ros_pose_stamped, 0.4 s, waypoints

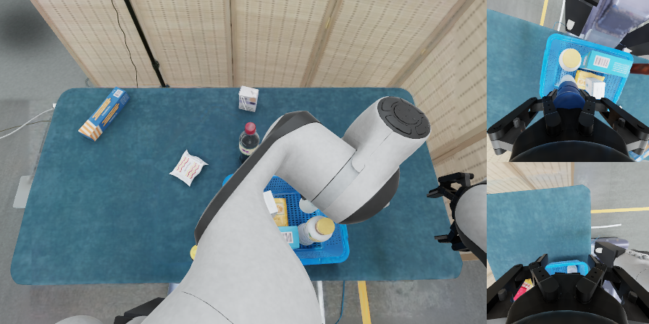R 385 -406 299, 0 0 -100, -100 -3 0, 84. L 422 -170 251, -4 1 -100, -37 93 3, 48. Camera 245 10 848, 36 2 -93, 11 -99 2
right_pose: {position: {x: 0.3846, y: -0.4063, z: 0.2992}, orientation: {x: 0.717, y: -0.697, z: 0.000, w: 0.001}}
right_gripper: {position: 0.0845}
left_pose: {position: {x: 0.4220, y: -0.1703, z: 0.2512}, orientation: {x: 0.191, y: -0.981, z: -0.010, w: 0.019}}
left_gripper: {position: 0.0482}

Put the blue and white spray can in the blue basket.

right_pose: {position: {x: 0.3846, y: -0.4063, z: 0.2992}, orientation: {x: 0.716, y: -0.698, z: 0.000, w: 0.001}}
right_gripper: {position: 0.0849}
left_pose: {position: {x: 0.4370, y: -0.1824, z: 0.1898}, orientation: {x: 0.205, y: -0.979, z: 0.001, w: -0.001}}
left_gripper: {position: 0.0083}
